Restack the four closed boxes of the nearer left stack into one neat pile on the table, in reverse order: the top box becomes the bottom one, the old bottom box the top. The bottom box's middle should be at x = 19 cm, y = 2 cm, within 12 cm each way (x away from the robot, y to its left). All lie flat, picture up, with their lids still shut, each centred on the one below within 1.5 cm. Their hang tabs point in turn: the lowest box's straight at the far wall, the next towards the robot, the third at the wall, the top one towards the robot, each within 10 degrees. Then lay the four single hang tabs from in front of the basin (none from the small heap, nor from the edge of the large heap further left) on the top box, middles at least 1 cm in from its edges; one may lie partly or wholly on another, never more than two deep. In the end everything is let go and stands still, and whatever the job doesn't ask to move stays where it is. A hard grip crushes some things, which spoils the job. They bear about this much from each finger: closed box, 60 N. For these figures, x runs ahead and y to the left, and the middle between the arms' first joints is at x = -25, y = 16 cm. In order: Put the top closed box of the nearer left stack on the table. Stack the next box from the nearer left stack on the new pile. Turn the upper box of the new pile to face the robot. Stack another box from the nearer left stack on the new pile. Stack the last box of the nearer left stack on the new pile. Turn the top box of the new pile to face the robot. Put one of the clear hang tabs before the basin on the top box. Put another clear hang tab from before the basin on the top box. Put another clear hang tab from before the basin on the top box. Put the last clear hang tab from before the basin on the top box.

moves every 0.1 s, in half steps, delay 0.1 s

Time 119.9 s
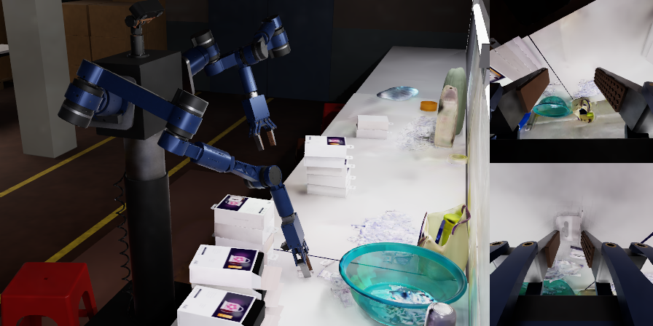C520 R550727640534594493521499598031 L522661735529593476565500576061

R511368513506500498500
R499340515504500500500
R479326518504498500500
R460322519504496499500
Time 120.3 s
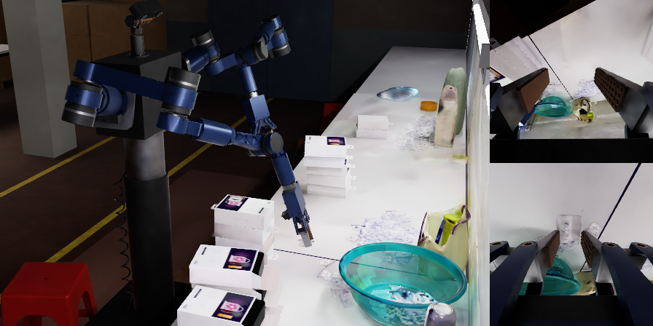C520 R548696644533594497521495598031 L522661735529593476565500576061

R444334515502494499500
R433356510500494500500
R432384506498494501500
R442414500
